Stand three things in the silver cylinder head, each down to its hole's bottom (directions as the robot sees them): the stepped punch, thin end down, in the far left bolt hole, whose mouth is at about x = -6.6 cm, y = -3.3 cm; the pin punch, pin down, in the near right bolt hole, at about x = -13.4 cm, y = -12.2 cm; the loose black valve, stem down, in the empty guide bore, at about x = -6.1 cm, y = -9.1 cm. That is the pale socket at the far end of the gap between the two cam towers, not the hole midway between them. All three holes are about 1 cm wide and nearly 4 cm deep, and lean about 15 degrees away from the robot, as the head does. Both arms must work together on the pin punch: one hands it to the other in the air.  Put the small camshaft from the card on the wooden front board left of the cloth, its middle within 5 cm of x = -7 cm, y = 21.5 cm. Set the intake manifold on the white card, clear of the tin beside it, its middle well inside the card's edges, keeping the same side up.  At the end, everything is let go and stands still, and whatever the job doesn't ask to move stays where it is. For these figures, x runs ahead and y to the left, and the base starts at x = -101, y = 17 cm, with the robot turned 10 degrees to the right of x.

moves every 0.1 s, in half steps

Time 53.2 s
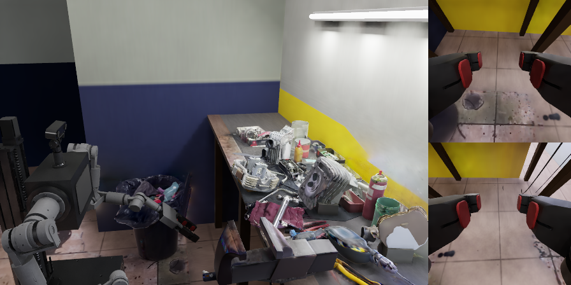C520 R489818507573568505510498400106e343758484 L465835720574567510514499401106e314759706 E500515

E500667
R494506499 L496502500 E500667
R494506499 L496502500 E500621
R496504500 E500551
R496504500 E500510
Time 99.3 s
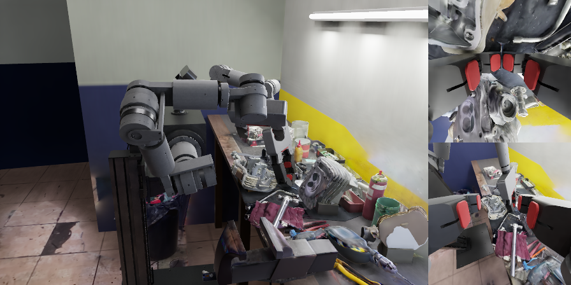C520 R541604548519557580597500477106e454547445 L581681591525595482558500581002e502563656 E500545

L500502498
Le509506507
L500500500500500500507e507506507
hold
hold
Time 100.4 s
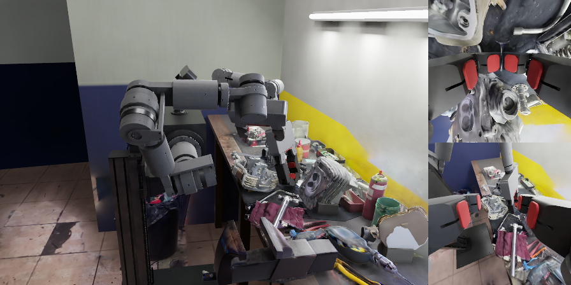C520 R541604548519557580597500477106e454547445 L585680589525595481560500580002e505568655 E500545

L530502488500502500500
L524504489500502500500
L517504492e522536491
L513502496500502502500e519532495
L506502499
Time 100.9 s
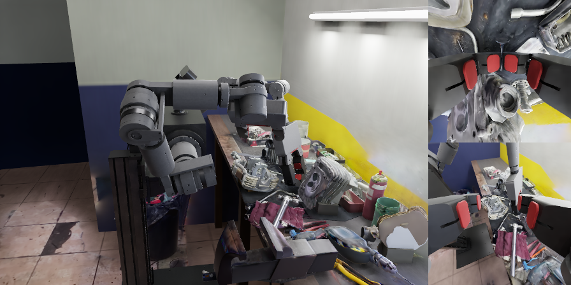C520 R541604548519557580597500477106e454547445 L590680587524595481562500579002e510576651 E500545

hold
hold
hold
hold
L500488502500504498540
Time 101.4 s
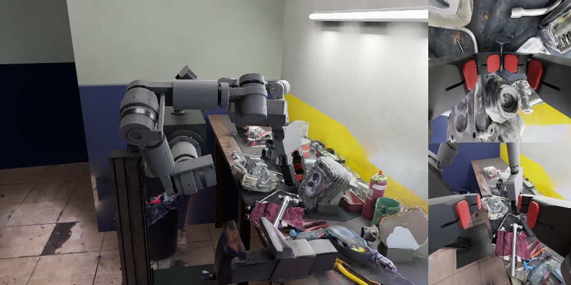C520 R541604548519557580597500476106e454547445 L590681587523595481562500578015e510577652 E500545

L498478502498508498540
L499468508496514497540
L500462514497518495540
L504468527497518495540
L507478533497518495524
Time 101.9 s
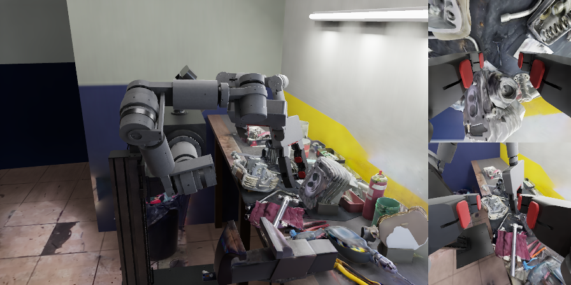C520 R541604548519557580597500476106e454547445 L590673590523594475573500568104e509572660 E500545

L509482534497516495507
L507484531496514497500
L505488523496510497500
L504492515498506498500
L503496507
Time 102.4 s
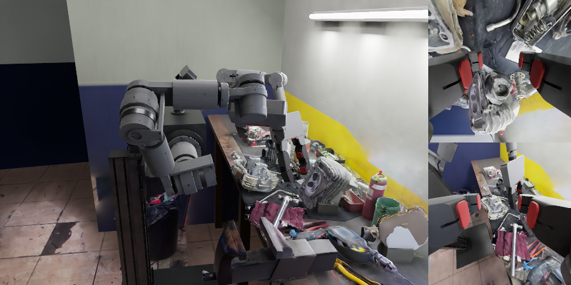C520 R541604548519557580597500476106e454547445 L591671597522593471580500560106e510570669 E500545

hold
hold
hold
L490510502503494505495
L477522505507490507495
L472524500505484505495
